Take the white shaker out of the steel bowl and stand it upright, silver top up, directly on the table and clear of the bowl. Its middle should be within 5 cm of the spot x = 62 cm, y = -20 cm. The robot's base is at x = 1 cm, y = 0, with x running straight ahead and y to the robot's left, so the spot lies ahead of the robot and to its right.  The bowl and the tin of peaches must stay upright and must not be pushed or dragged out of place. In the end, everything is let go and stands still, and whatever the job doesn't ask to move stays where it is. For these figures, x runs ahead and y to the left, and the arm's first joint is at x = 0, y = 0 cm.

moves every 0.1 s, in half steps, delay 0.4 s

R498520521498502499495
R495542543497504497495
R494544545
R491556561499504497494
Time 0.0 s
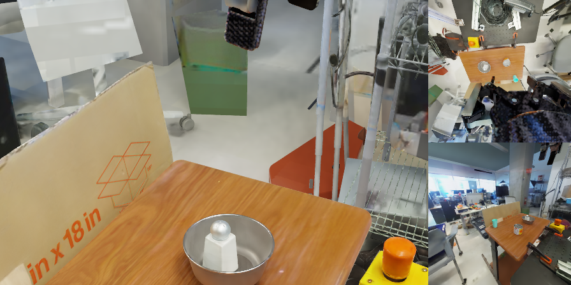C530 R509533349487599509448501414088e626461293

R492562570501502498494
R493568577502502496500
R493572582500502496495
R493574584500502496495
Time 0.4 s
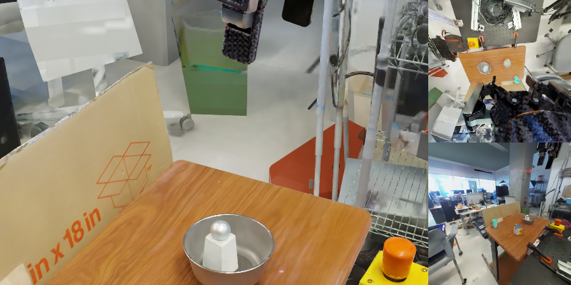C530 R508537352489599507446499416082e623460295

R491574583
R491574583502502496495
R490574580502502496495
R490572580500502496500
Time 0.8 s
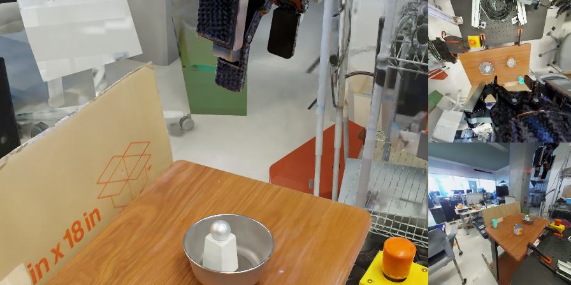C530 R507547361490599505444499417073e616457299

R489572582500502496494
R486572583500502496494
R486572583
R485576581500502496495
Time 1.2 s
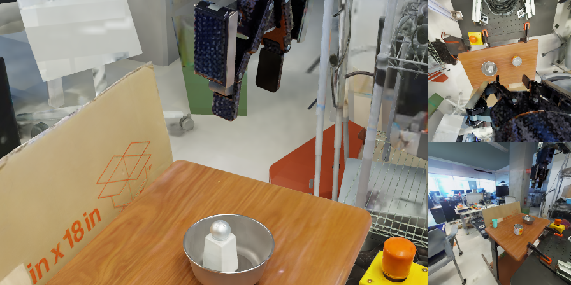C530 R506558371492600505442499418066e607455305

R485576581501502494495
R486578579
R486580579500500496495
R487582577500500496495
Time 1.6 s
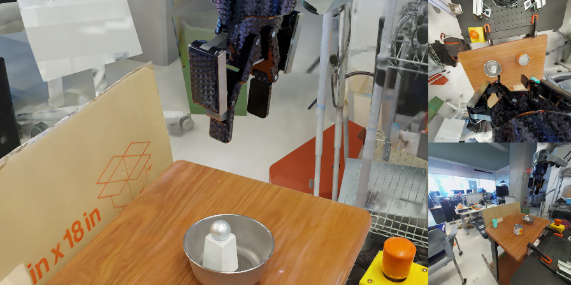C530 R505569380493600503440499420060e597455313

R488582575500502496500
R485586570
R486586564499502497500
R487580555
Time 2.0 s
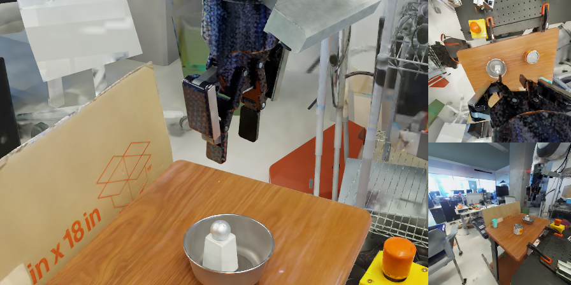C530 R504581389496600502439499421052e587457321

R488564545498502499500
R489554537
R488544528497502501500
R491536522
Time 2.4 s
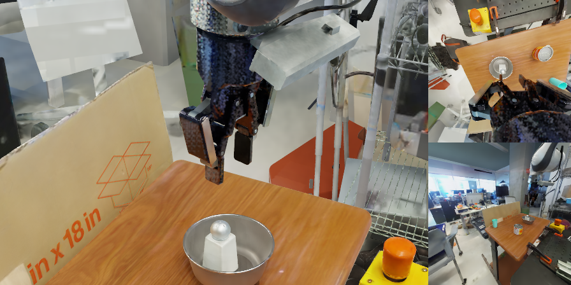C530 R503593397499600502437501422050e577461329

R491532520
R492526518
R495522517499500502500
R496520516
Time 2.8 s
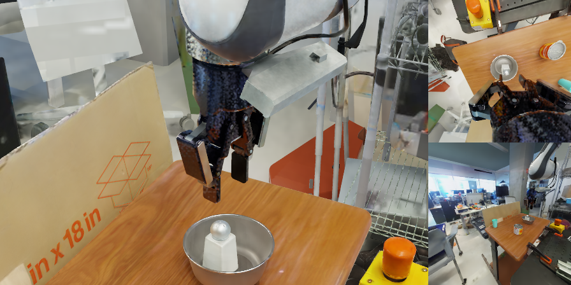C530 R503602401500600501436501423050e571464335

R496520516
R496520516
R494516515
R495510513
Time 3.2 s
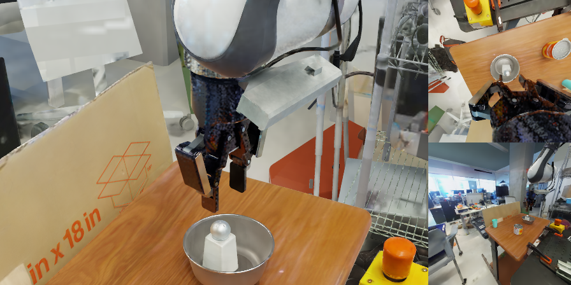C530 R502606402501600501436501423050e568466337

R495504511
R495502511
R495500511
R496500509
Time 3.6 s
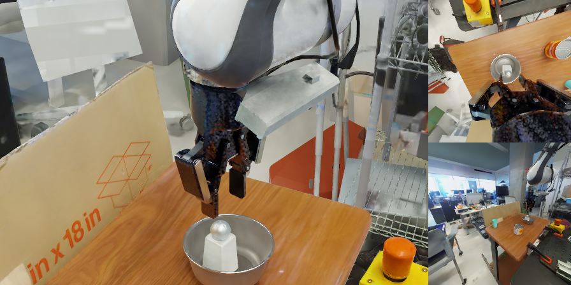C530 R502608402501600501436501423050e567468338

R499500508
R499502506
hold
hold
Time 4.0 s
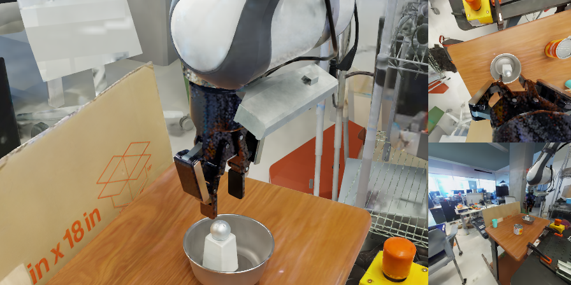C530 R502608403501600501436501423050e566468339

hold
hold
hold
hold
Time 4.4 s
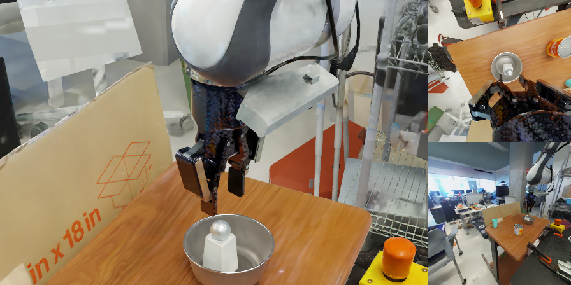C530 R502608404500600501436500423050e566468339

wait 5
R501528498
R499550497
R499566497
R501562498
R503554499
R501544503
R498536504
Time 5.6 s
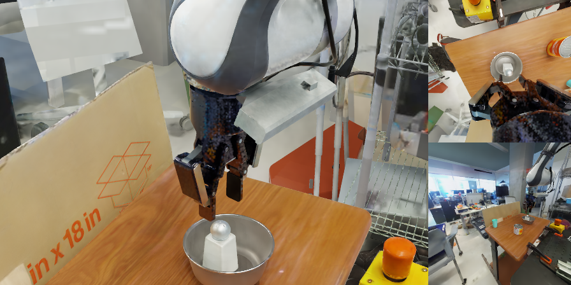C530 R501611404499600501436500423050e565469340

R498530504
R498526504
R498524504
R498522504
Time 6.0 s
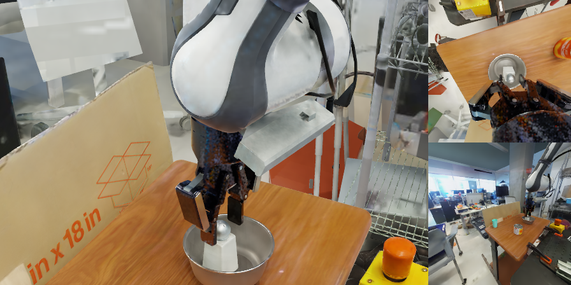C530 R502619403500600500436500423050e561473343

R498522504
R498520504
R499514502
R499510502
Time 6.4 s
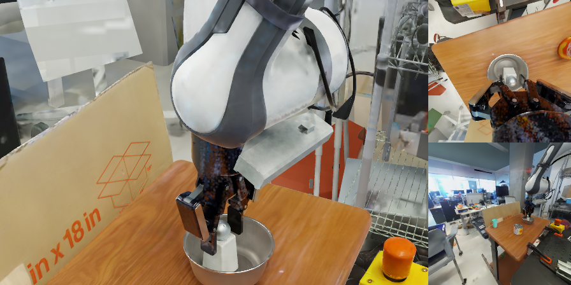C530 R502623403500600501436500423050e559475345

R499504502
hold
hold
hold
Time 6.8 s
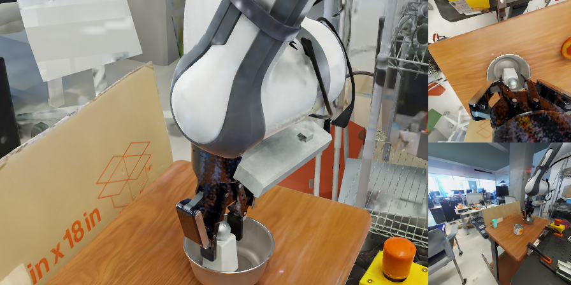C530 R502626403500600501436500423050e558476346

hold
hold
hold
hold
R498500499501500498460
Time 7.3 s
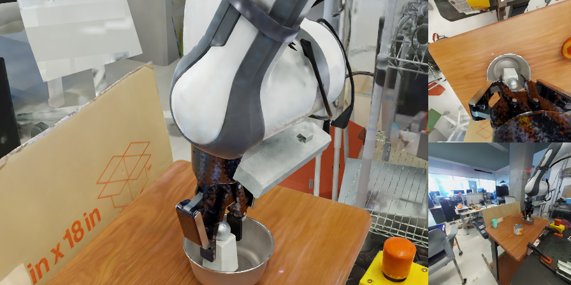C530 R502626403500600501436500423050e558477346

R500500500501500498460
R500500500501500498460
R500500500499500497464
R501500498499500497469
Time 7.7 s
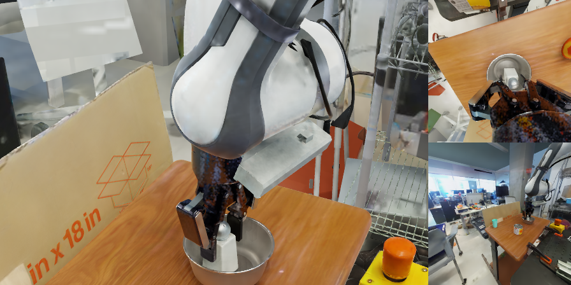C530 R502626403500600500436500423048e558477346

R501500498499500497469
R502500496499500497469
hold
R503500497
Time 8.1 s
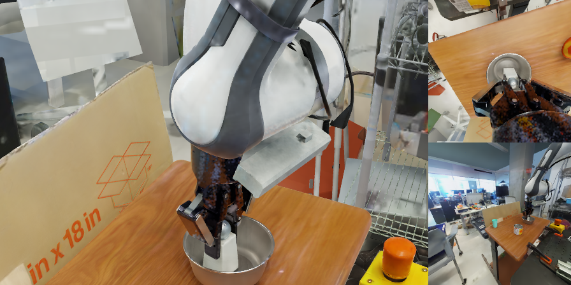C530 R501626404500600501436500423030e558477346

R504500500
R504500500
R504466502
R504432502
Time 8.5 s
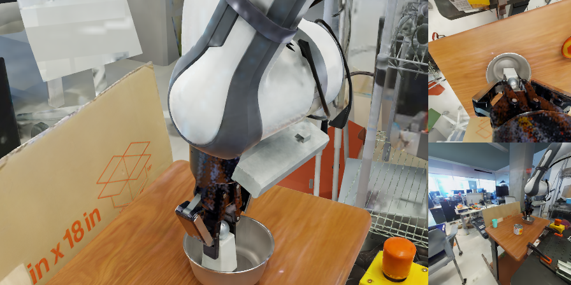C530 R501626403500600500436500423030e558477346

R498392514
R494362525
R498386521
R503422512
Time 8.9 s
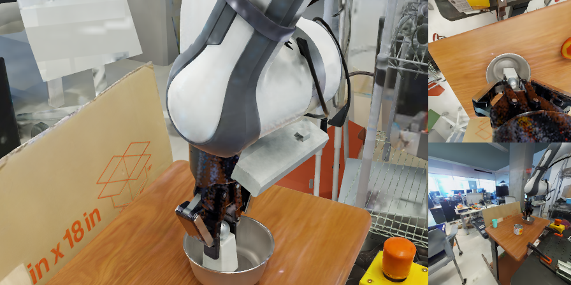C530 R501626403501600500436500423030e558476346

R508464501
R510488496
R510496496
R509496495
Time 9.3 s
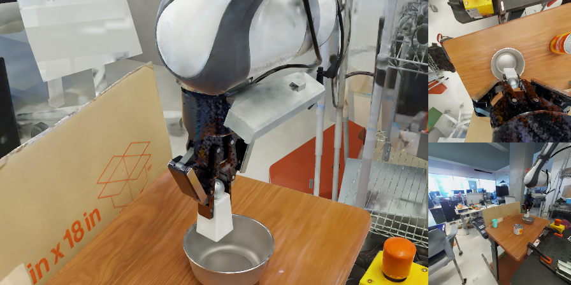C530 R499611407501600499436500423030e563471342

R508496497
R506496496
R503494497
R503492499
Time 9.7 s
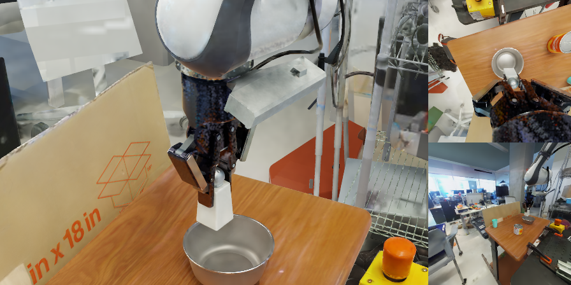C530 R500609407501600499436500423030e564470341

R500494500
R500496500
hold
hold
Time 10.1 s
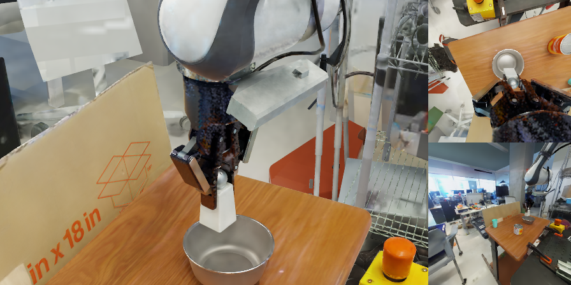C530 R500609407502600500436501423030e564470341

R498502504
R498502504
R498502504
R497502503
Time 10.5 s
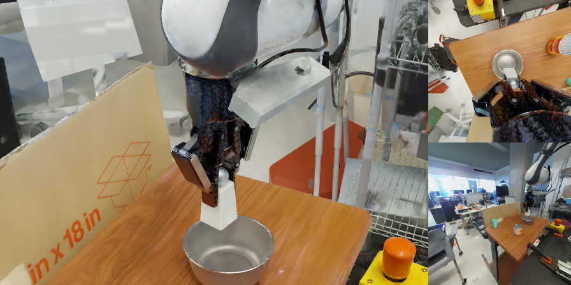C530 R501608406501600500436501423030e565469340

hold
hold
hold
R489492526
R480480552
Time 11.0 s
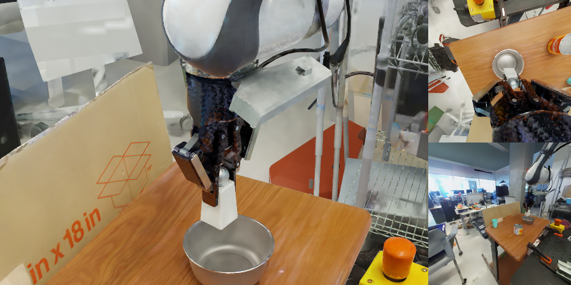C530 R501608407501600500436501423030e565469340

R478478556
R473488573
R472502581
R465512592495496496490
R471516574495496496490
R472540566494496498490
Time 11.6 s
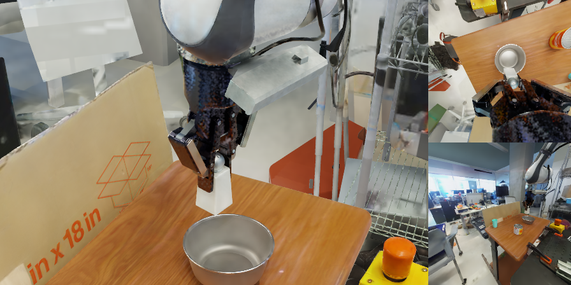C530 R499605412499600502435501424030e565470342

R470560559493496497490
R469574557493496497490
R473560543493496497490
R477564529492496499490
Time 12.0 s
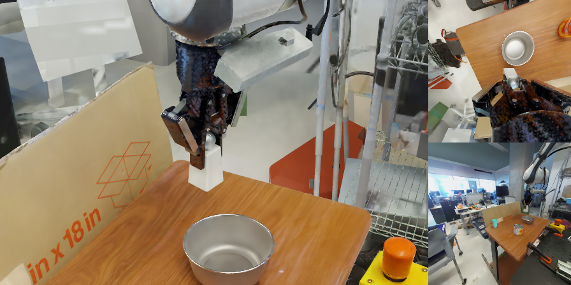C530 R496604423499600503434502424030e562474347

R479560515494496499490
R481558509494496499490
R482552507495496502490
R482542507497496503490
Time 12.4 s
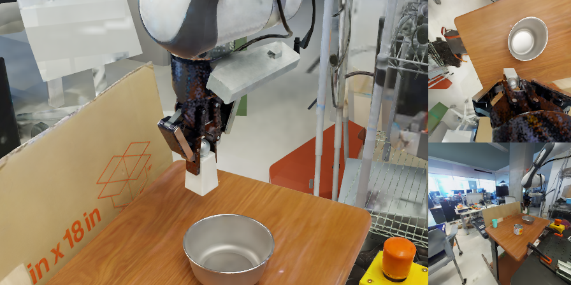C530 R495612430500600503435502424030e558481352

R482538507
R482532506
R482530506
R484530506
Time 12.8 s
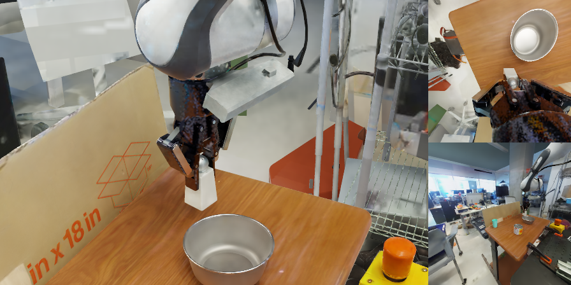C530 R494619431502600502435502424030e555486355

R484530506
R484530506
R485524505
R485520505
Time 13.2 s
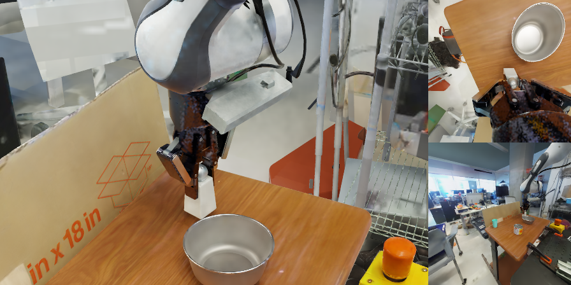C530 R494623431502600502435502424030e554488357

R485514505
R485510505
R485510505
R486510503
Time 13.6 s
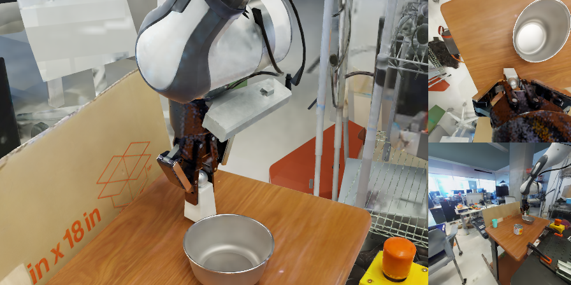C530 R494626432502600502435503424030e554489358

R488510503
R491508501
R496504500
hold
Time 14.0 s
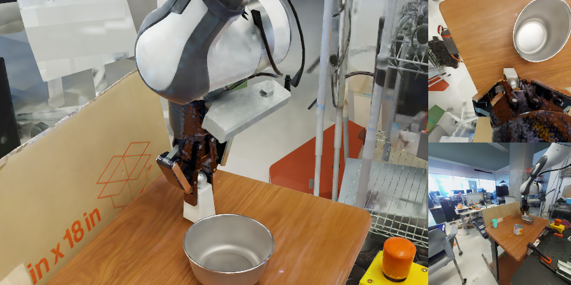C530 R493626432501600502435502424030e553490358

R502502496
R504502495
R504502495
R504502495
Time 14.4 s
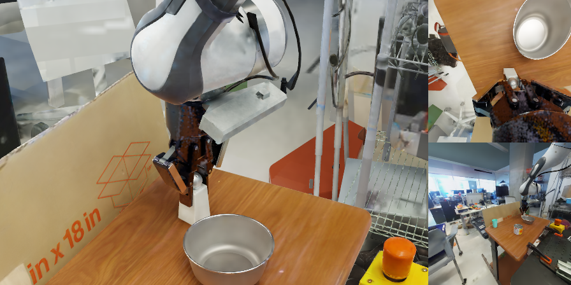C530 R492627433500600501436501423030e553491358

R504502495
R504502495
R504502495
R503502497
R502502496
R502502496498500499516
R502502496498500499516
R501502498498500499516
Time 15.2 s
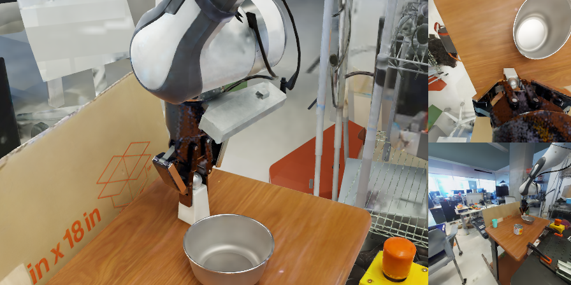C530 R492627432500600501436500423030e553491359

R499498502502500501509
R495492507
R494488508
R495488507
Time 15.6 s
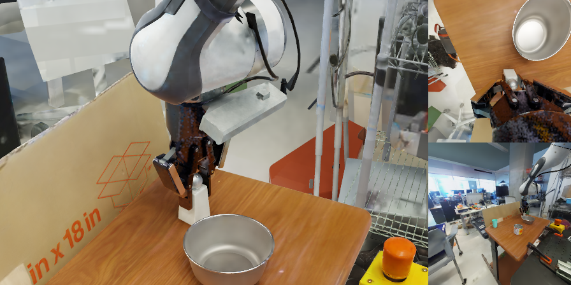C530 R492628431501600499436500423042e553491359

R498490506
R499492502
R502494501
R502496501
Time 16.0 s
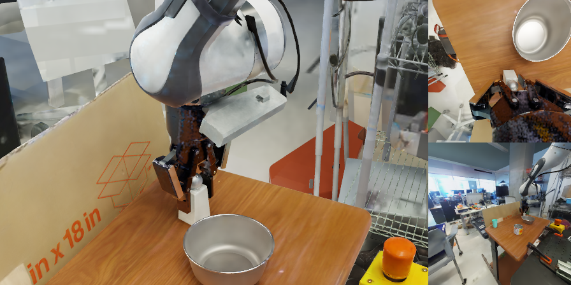C530 R492628432501600499436500423047e552492359

R503468499
R503440499
R505398498500500500524
R510368491499500497524
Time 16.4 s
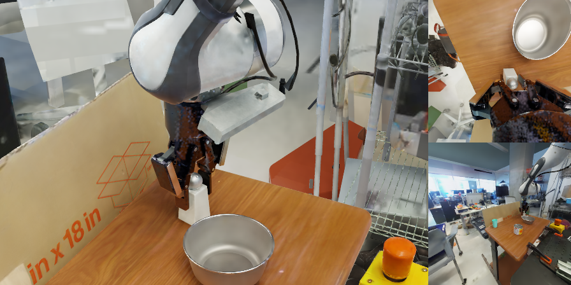C530 R492627432500600500436500423047e553491359

R516354487497500497538
R520352483498500495528
R523398482496500494518
R525446482497500492509
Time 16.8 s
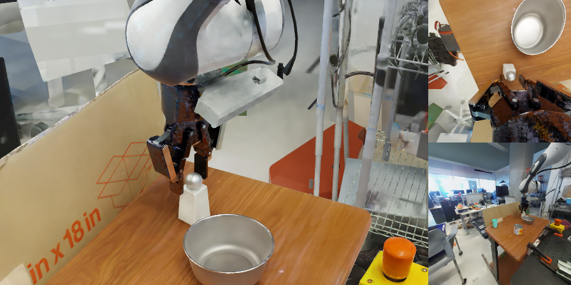C530 R490619434498600502436500423055e554488357

R524488484499500493500
R521510487499500491500
R520514489499500491500
R516510494501500494500
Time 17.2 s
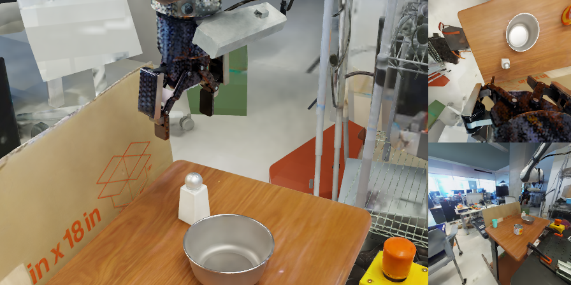C530 R489600434497600501436499423088e560479352

R510506496
R507502499
hold
hold
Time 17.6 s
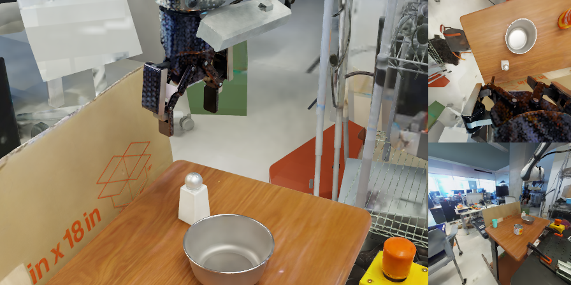C530 R491598432498600500436499423088e561478351

hold
hold
hold
hold
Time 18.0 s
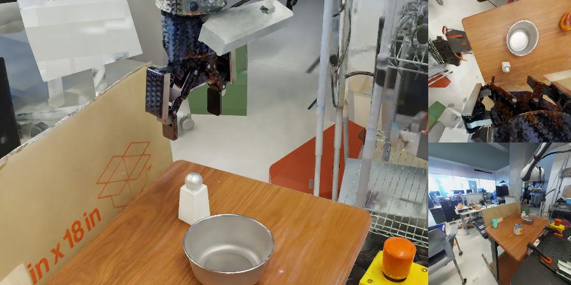C530 R492599432500600501436500423088e560478350

hold
hold
hold
hold
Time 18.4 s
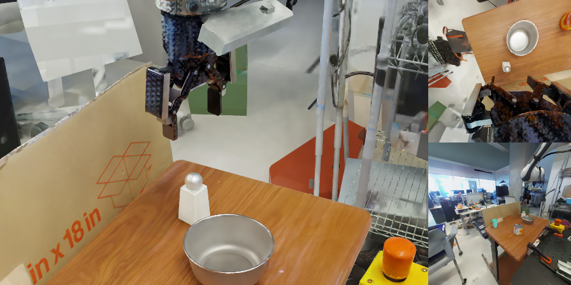C530 R492599432500600501436500423088e560478350

hold
hold
hold
hold
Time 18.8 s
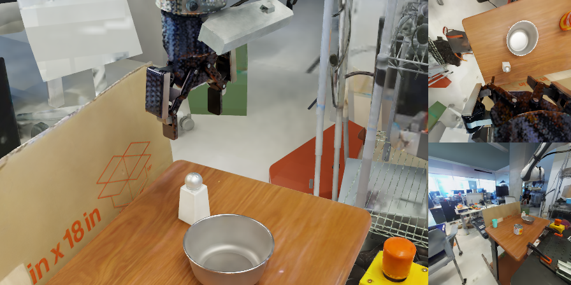C530 R492599432500600501436500423088e560478350

hold
hold
hold
hold
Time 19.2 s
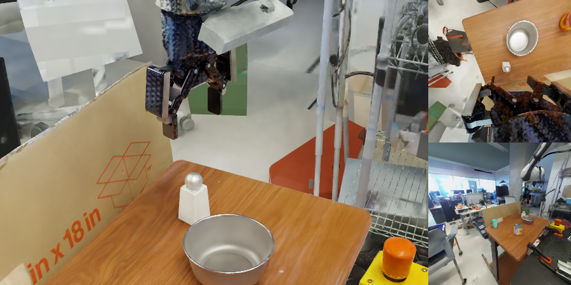C530 R492598432500600501436500423088e560478350

done
